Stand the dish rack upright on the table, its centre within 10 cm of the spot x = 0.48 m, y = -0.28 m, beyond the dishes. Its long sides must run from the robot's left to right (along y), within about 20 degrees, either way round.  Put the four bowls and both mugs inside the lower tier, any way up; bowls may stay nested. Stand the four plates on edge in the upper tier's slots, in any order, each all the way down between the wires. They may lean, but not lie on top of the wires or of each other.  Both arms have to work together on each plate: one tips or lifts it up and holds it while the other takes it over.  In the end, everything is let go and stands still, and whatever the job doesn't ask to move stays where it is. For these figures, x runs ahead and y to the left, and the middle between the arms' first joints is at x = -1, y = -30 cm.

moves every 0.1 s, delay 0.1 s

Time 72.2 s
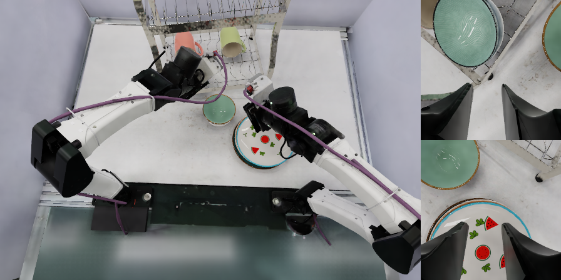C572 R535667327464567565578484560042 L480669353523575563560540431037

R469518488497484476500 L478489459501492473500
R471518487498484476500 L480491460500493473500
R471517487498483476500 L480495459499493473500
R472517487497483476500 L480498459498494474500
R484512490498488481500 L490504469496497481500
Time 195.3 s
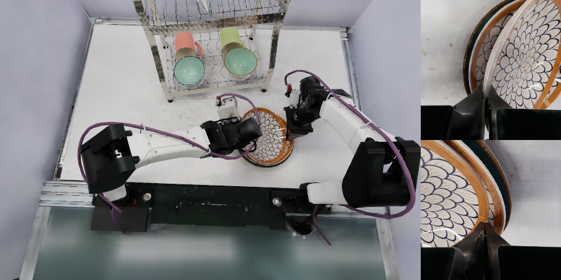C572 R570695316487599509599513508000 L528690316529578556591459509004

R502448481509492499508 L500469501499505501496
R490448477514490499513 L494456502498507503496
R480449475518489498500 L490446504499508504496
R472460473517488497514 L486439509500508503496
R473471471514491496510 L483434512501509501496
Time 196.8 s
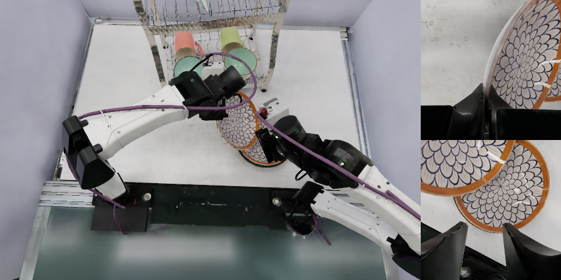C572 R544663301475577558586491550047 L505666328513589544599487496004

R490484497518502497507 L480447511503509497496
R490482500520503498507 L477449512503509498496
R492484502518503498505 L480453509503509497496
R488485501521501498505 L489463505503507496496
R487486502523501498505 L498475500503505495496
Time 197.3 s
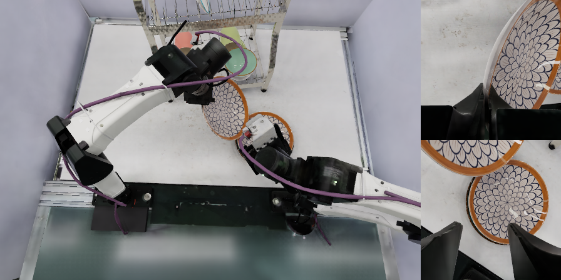C572 R534659297469565569580479556056 L496655334512589543599492490004

R482489501527499497505 L504479496502505494496
R479492500528498497500 L508479497503504493496
R480493504530499498500 L510478499504503492496
R480491504531498498500 L510478500505502491496
R489489507524500499500 L510478501505502491496
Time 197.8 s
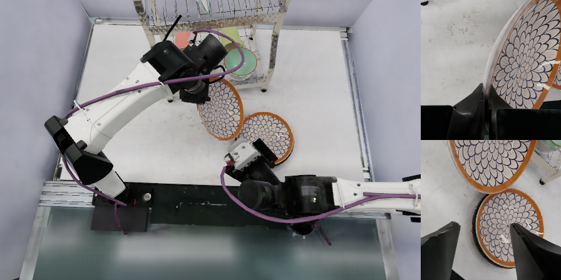C572 R523659293461546580573463557061 L493654333510591541599495487004

R489488506522500499500 L510479501505502491496
R489488506521500500500 L511479501505502491496
R488492503520499498500 L511479501505502491496
R493493503516500498500 L510479501505502491496
R495491507512502499500 L510479501505502491496
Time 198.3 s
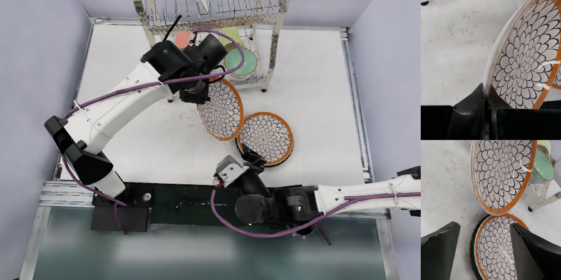C572 R516659293454527585568449553061 L493654333510591541599495487004

R497491510510503499500 L511479501505502491496
R497495511508503498500 L510479501505502491496
R498499511508502497500 L510479501505502491496
R498500512507502497500 L511479501505502491496
R498501512506502497500 L510479501505502491496
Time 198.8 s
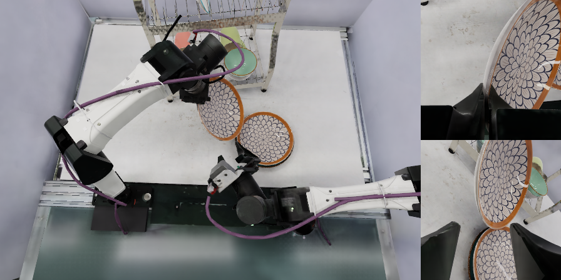C572 R513657294452518586568446550061 L493654333510591541599495487004

R498500510505502497500 L510479501505502491496
R500501507503502497500 L511479501505502491496
R502502505502502496500 L510479501505502491496
R504503505501502496500 L510479501505502491496
R504504505501502495500 L510479501505502491496
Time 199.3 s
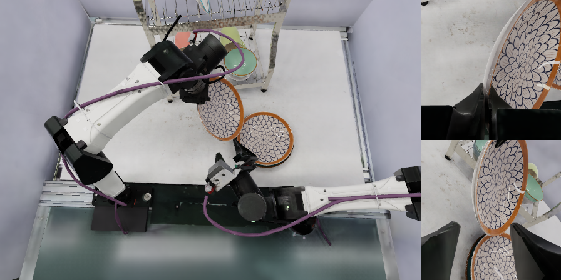C572 R511656295451514586568444547061 L493654333510591541599495487004

R504504505501502495500 L511479501505502491496
R504504505501502496500 L510479501505502491496
R504504505501502496500 L510479501505502492496
R504504505501502496500 L510479502505502492496
R505505505501502496500 L509479502505502492496
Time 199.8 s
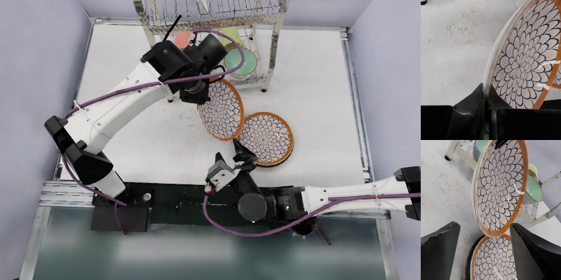C572 R511656295451514586568444547061 L494654333511591541599494487004

R505506505501502495500 L509480502505502492496
R505506505500502495500 L509481501505502492496
R505506505500502495500 L509481501505502493496
R505506505500503495500 L508481501505502493496
R505506505500503495500 L508481501505502493496
R505506505500503495500 L509481501505502493496
R505505505500503495500 L509481501505501492496
R505505505500503496500 L509481501505501492496
R505505505500503496500 L509481501505501492496
R505505505500503496500 L508481501505502493496
R505505505500503496500 L509481501505502493496
R505505505500503496500 L508481501505502493496
R505505505500503496500 L508482502505501493496
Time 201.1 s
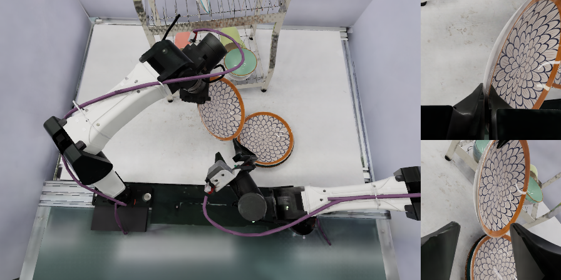C572 R511656296451514586568444547061 L494654333511591541599494487004

R504503504500502497500 L508483501505501493496
R503501502 L508483501505501493496
R502499501 L508483501504502493496
R501499501 L508484501504501493496
R501498501 L508484501504501494496
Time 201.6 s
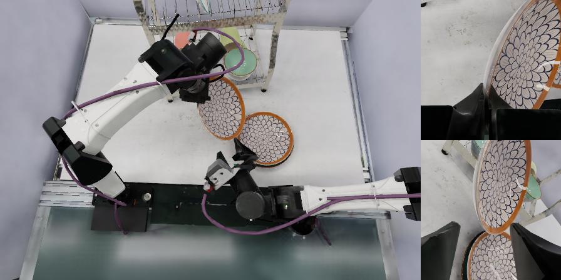C572 R512658296453516587566441546061 L494653333512590541599493487004

R501498501 L507484502504501494496
R496503507 L507484502504501494496
R491509513 L507485501504501494496
R486512519 L507486501504501494496
R482513520 L507486501504501494496
R480508522501497502500 L507486501504501494496
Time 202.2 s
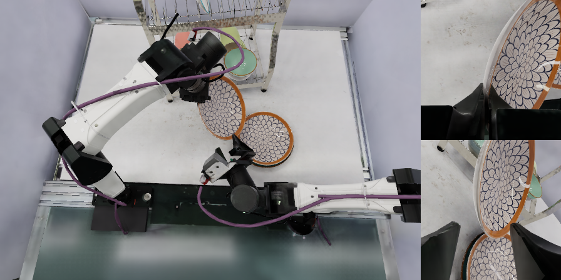C572 R511661301456517588567441545061 L494653333512590542599493487004

R478503524501496503500 L507486501504501494496
R478500524501496503486 L507486501504501494496
R479497521501496503486 L507487501504501495496
R481493514502496504489 L506490501503501496496
R481488511502496505487 L504494502502501497496
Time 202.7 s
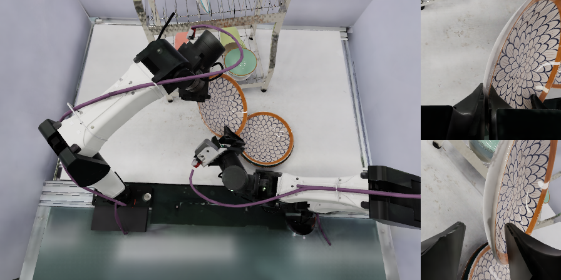C572 R507668311458520588565439545049 L495650334515589544599490486004

R481483510502496506488 L503497502
R482482511502497507491 L503499502
R483485510502497506500 L504499501
R484486509502497505500 L504499501
R486486506502497505500 L503499501
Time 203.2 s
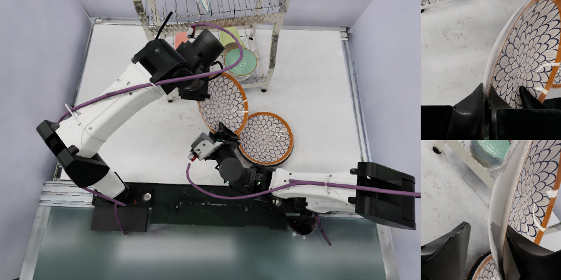C572 R504668315457519588566440545037 L495649334516588545598490485004

R487486504502497505492 L504499499
R489486502502497505492 L505499499
R489486501502497504493 L505499498
R489487500501497504500 L506499498499500497496
R489488500501497504500 L506499498499500497496
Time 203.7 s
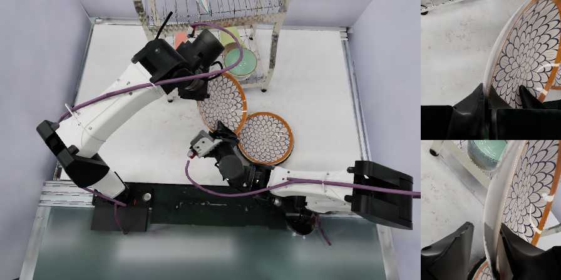C572 R504668316457518588566440544029 L494649334515588546598491485004

R489488500501497504500 L506499498499500497496
R489488500501497504490 L505499499499500497496
R489488500501497504490 L505499499499499497496
R489488499501497504492 L505499499499499497496
R489489499501497504500 L507498500499500496496
R489489499501497504500 L507498500499500496496
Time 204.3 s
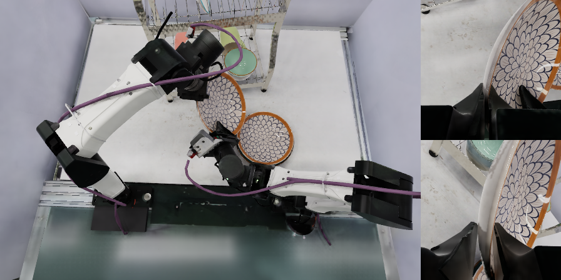C572 R504667316457518589566440544020 L493650334514588545599492485004

R489489499501497504500 L508498500499500496496
R490489499501497504481 L508498500499500496496
R490489499501497504481 L508498500499500496496
R490491499501497504488 L509498501499499495496
R491491498500497505488 L510498500499500495496
R491491498500497505488 L510498500499500495496
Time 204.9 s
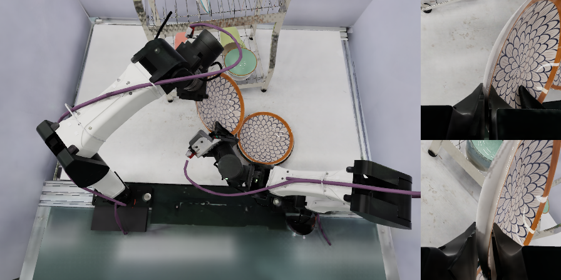C572 R504667317457518589565438544013 L493650334513588545599493486004

R493493498500497506490 L510498500499500495496
R495495498499497506490 L510498500499500495496
R495495498499497506490 L510498500499500495496
R495495498499497506490 L510498500499500495496
R495495498499497506490 L510498500499500495496
R495495498499497506490 L510498500499500495496
R495495498499497506490 L509498500500500495496
R495496498499497506490 L509498500499500495496
R495496498499497506490 L509499500499500496496
R495496498499497506490 L509498500499501496496
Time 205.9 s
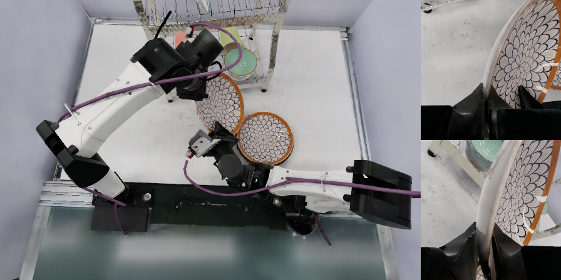C572 R503667317457518589565438544013 L493649334513588545599493486005

R496497497499498505490 L509499500499501496496
R496498497499498505490 L509501500499501496496
R497498497499498504490 L510502500499501496496
R497499497499498504490 L510502500499501496496
R497499497499498504490 L510502500499501496496
R497499497499498504490 L509502500499501496496
R497499497499498504490 L509502500499501496496
R497499497499498504490 L509501500499501496496
R497499497499498504490 L509502500499501496496
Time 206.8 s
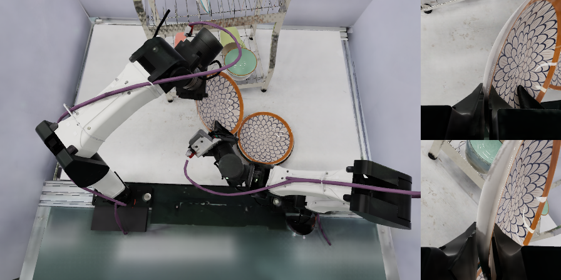C572 R503666317457517589566438544013 L493649334513588546599492486005

R497498497499498504490 L509501500499501496496
R497498498499498503490 L509501500499501497495
R497498498 L509502500500501497495
R497498498 L508501500500501497495
R497498498 L508502501500501497495
R497498498 L508501501500501497495
R497498498 L508502500500501497495
R497498498 L508502501500501497495
R497498499 L508502501500501497495
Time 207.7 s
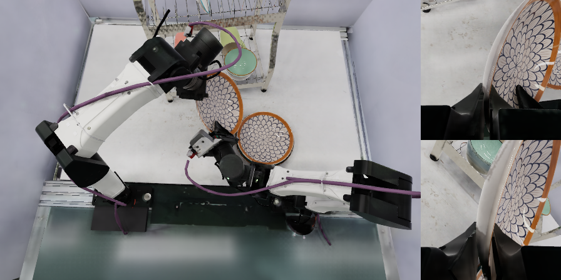C572 R503666317456516588566440544013 L493649334514588545599491487006

R498498499 L508502501
R498498499 L508501501500501497529
R497498499 L508502501500501497529
R499497500501500500490 L503503500500501500524
R504496503504502496490 L493507500500500506500
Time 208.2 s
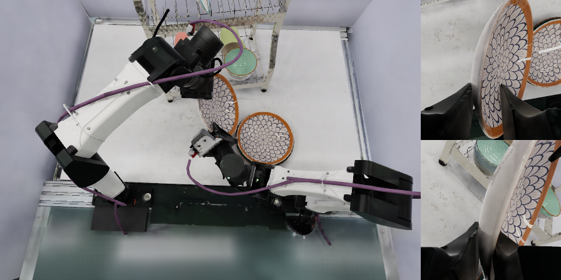C572 R501667316453517587569446548011 L497647334521587544598483486034

R504496502505502494490 L491507499500500507500
R504496503505502493490 L490508499500500507500
R505497503505502492490 L489509499500500507500
R505497503505502491490 L485497491499500508500
R505497503505502491490 L480485483499500508500
